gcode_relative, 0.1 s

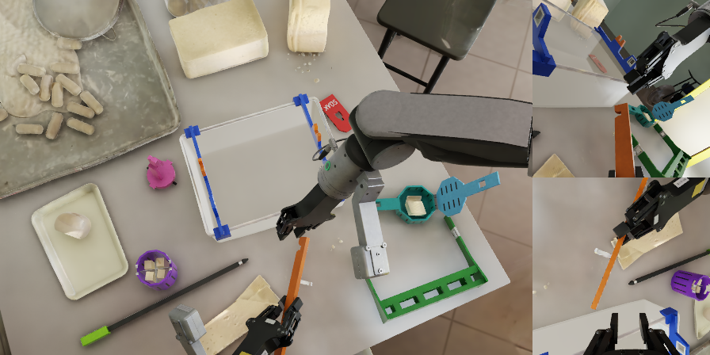R 349 -85 135, -9 48 -87, 13 87 47, 24. L 248 -41 69, 47 -83 -30, -48 -53 70, 24. Camera 181 27 968, 30 -12 -94, -38 -93 0

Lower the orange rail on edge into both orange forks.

T1 G91 G1 X-2.4 Y-0.5 Z-1.7 A-0.4 B1.1 C-0.3 S24.4
T2 G91 G1 X0.3 Y-0.4 Z0.8 A-0.2 B0.4 C0.5 S0.0
